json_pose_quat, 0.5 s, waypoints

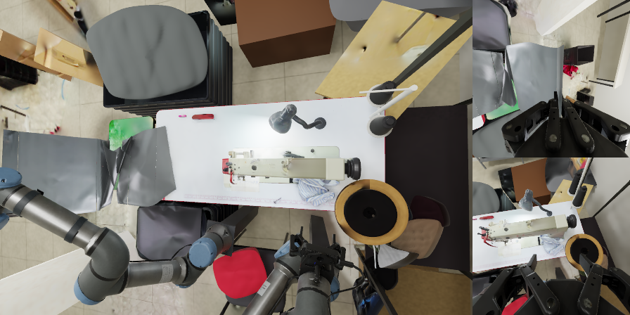R 266 -191 415, 47 -1 -88, -2 -100 0, 87. L 199 1006 538, -7 53 -84, -12 84 54, 5. Camera 484 -134 1175, -3 29 -96, 14 -95 -29
{"right": {"position": [0.266, -0.191, 0.415], "rotation": [0.000, 0.970, -0.010, 0.244], "gripper": 0.087}, "left": {"position": [0.199, 1.006, 0.538], "rotation": [0.019, 0.068, -0.958, -0.279], "gripper": 0.005}}

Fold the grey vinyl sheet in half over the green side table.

{"right": {"gripper": 0.088}, "left": {"position": [0.199, 1.012, 0.537], "rotation": [0.018, 0.065, -0.956, -0.286], "gripper": 0.000}}
